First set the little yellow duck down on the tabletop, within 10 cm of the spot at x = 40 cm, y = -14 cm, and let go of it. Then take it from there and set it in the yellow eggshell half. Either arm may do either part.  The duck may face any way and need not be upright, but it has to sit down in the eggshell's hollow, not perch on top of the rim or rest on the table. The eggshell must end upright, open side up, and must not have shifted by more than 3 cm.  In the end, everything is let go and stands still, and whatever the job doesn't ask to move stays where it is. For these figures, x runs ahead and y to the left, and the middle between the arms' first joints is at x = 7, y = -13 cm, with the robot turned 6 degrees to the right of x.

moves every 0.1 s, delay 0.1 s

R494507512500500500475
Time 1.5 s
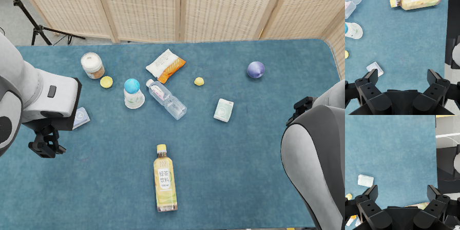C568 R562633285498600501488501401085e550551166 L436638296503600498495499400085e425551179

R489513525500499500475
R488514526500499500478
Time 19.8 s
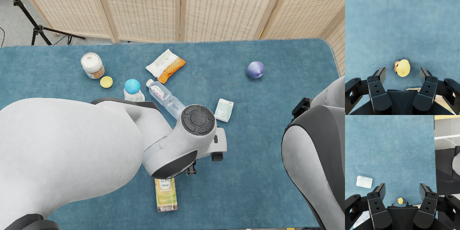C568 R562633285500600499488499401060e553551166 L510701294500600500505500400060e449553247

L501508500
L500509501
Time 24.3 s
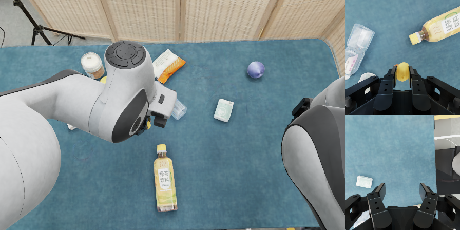C568 R562633285500600499488499401060e553551166 L475674315501600500469500405020e437544226

L476501510500507500490
L464501516500507500490
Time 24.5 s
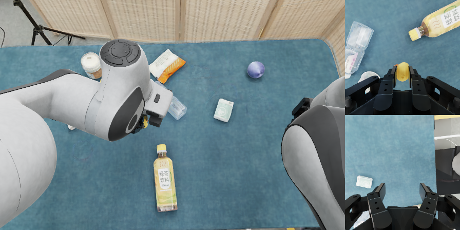C568 R562633285500600499488499401060e553551166 L472674317501600500464500407020e436544226

L477501510500504500490
L482501510500504500490
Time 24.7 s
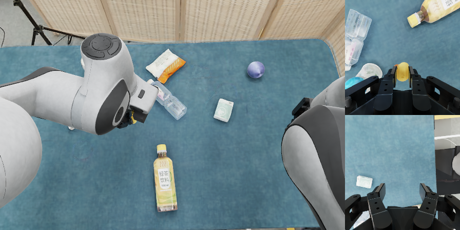C568 R562633285500600499488499401060e553551166 L465674320501600500461500408020e435544227

L477500514500506500490
L465501520500507500490
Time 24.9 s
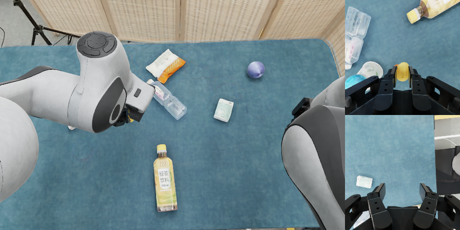C568 R562633285500600499488499401060e553551166 L461674322501600501457501410020e435544228

L478501512499505501490
L485501512499505501490
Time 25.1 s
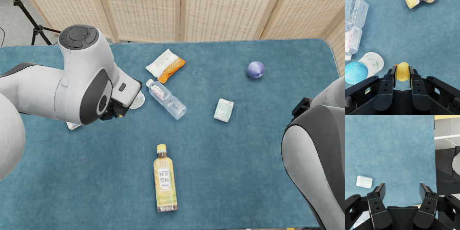C568 R562633285500600499488499401060e553551166 L455675326501600500453501412020e434545230

L480500517499506500490
L468501525500507500490
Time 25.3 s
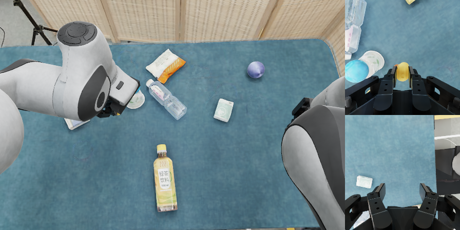C568 R562633285500600499488499401060e553551166 L452674328500600500449500414020e433545232

L479502516499504500490
L489502516500504500490
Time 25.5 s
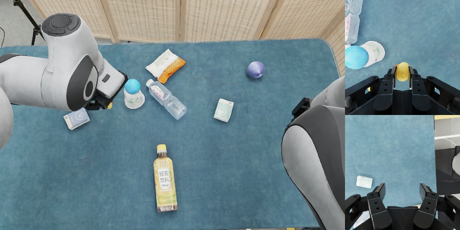C568 R562633285500600499488499401060e553551166 L445675333501600500447500415020e432546235

L487502522500507500490
L477504532500507500490
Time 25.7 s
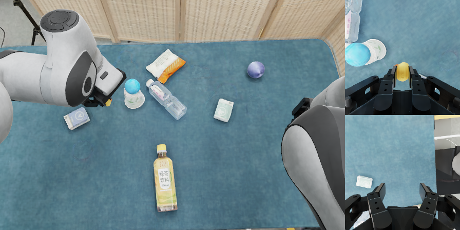C568 R562633285500600499488499401060e553551166 L444674337501600501442501418020e431547239

L484505521499504500490
L494505520499505500490
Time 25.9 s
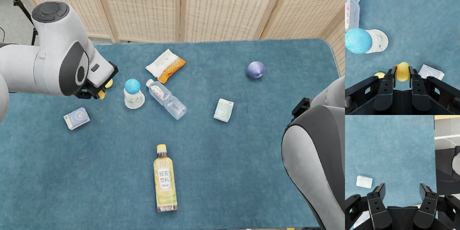C568 R562633285500600499488499401060e553551166 L439676343501600500440501420020e430548243

L495506525499507500490
L489510535499507500490
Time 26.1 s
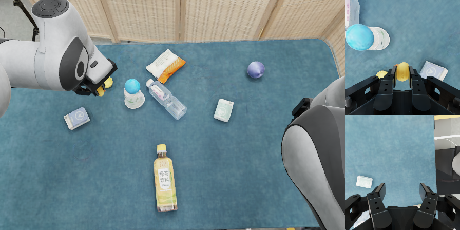C568 R562633285500600499488499401060e553551166 L439676347501600501436501423020e430550247

L491509523499504500490
L498509520
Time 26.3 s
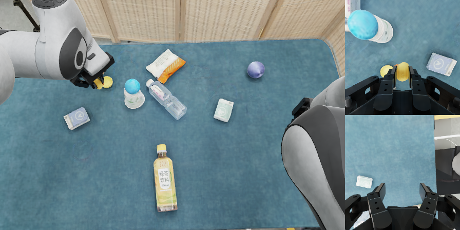C568 R562633285500600499488499401060e553551166 L436679353501600500433500425020e429552252

L501512523
L499518531
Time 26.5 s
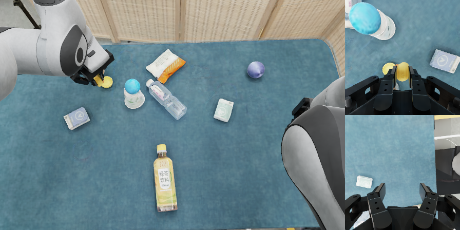C568 R562633285500600499488499401060e553551166 L437680357501600500433501426020e428555257

L498515522
L500511511
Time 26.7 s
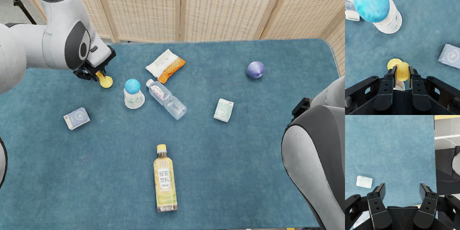C568 R562633285500600499488499401060e553551166 L436685363501600500433501426020e428558262

L501511505
L500517506
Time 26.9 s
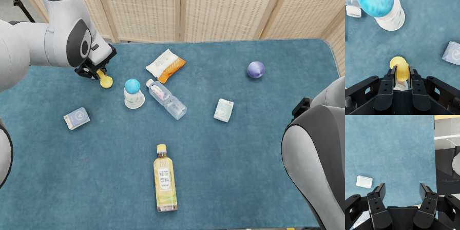C568 R562633285500600499488499401060e553551166 L437686363501600500433500426020e428560264

L499516507
L500509505
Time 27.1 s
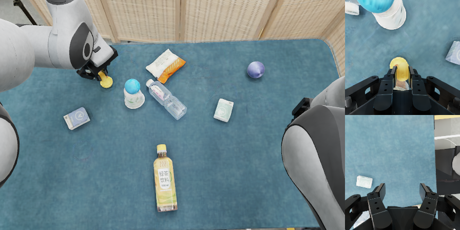C568 R562633285500600499488499401060e553551166 L436690365501600500433500426020e428562266

L500506503
L500507503
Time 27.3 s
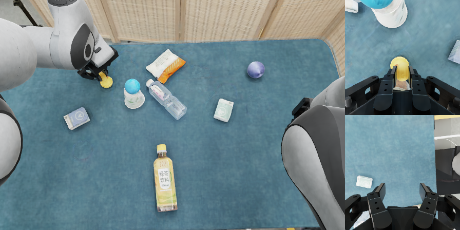C568 R562633285500600499488499401060e553551166 L437691365501600500433500426020e428563267

L500508504
L500508504
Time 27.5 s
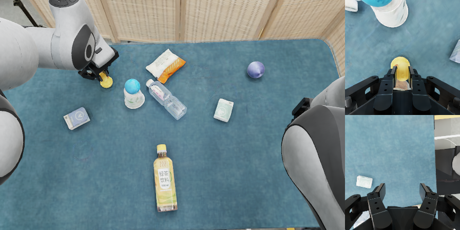C568 R562633285500600499488499401060e553551166 L437693366501600500433500426020e428564268

L500507504
L500504502
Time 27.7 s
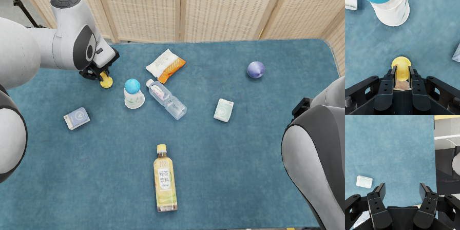C568 R562633285500600499488499401060e553551166 L437694366501600500433500426020e428565269

hold
hold
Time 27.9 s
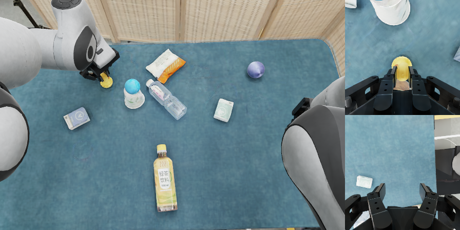C568 R562633285500600499488499401060e553551166 L437695367501600500433500426020e428565270

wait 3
L500507500
L499512500
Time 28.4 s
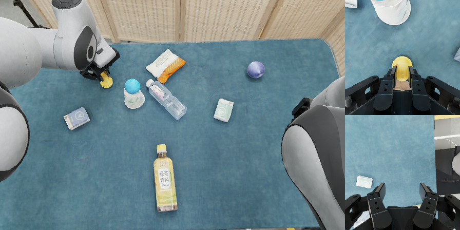C568 R562633285500600499488499401060e553551166 L437695367501600499433500426020e428565270

L499515501
L500511503
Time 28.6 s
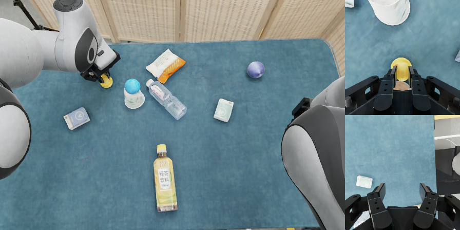C568 R562633285500600499488499401060e553551166 L436698366501600499433500426020e428566271

L500507503
L500507502
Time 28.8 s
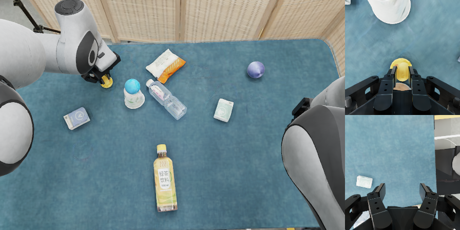C568 R562633285500600499488499401060e553551166 L436699367501600499433500426020e428567272

L500509502
L500509502
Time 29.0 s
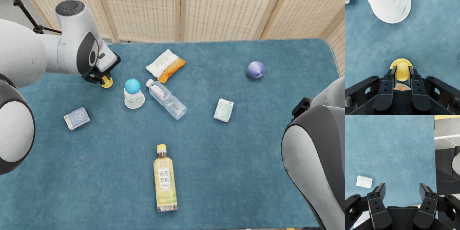C568 R562633285500600499488499401060e553551166 L436701367501600499433500426020e428568273

L500506502
L500503502
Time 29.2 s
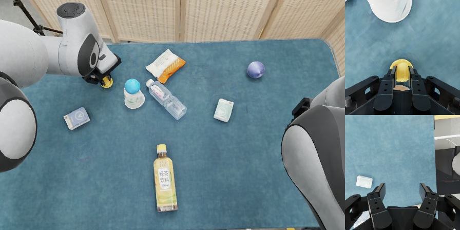C568 R562633285500600499488499401060e553551166 L436703367501600499433500426020e428569273

hold
hold
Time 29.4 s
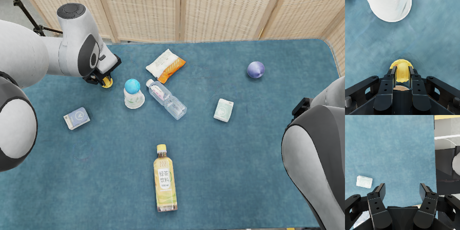C568 R562633285500600499488499401060e553551166 L436703367501600499433500426020e428569274

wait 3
L500499500500500500532
L500498500500500500532
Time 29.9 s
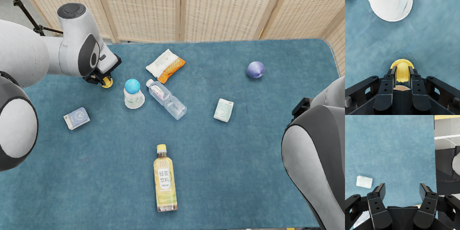C568 R562633285500600499488499401060e553551166 L436703367501600500433500426021e428569274

L500498500500500500531
L500497500500500500523
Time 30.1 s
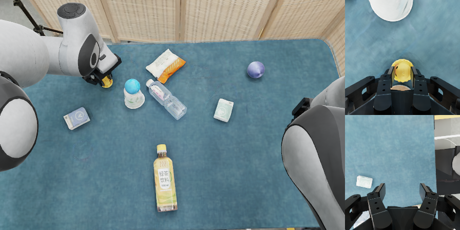C568 R562633285500600499488499401060e553551166 L436702368501600500433500426037e428569274

L500494499500500500515
L500490499500500500507
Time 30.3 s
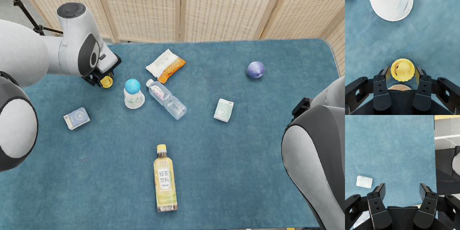C568 R562633285500600499488499401060e553551166 L436702368501600500433501426052e428569273

L500471498
L501455498
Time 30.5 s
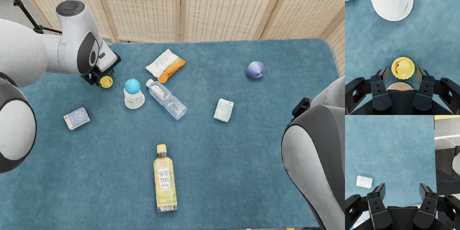C568 R562633285500600499488499401060e553551166 L436698368500600500433501425052e428566271

L501444497
L501447496
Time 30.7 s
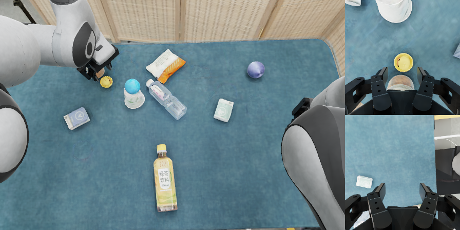C568 R562633285500600499488499401060e553551166 L436686368500600501433500425052e428562266

L500474497
L501493498
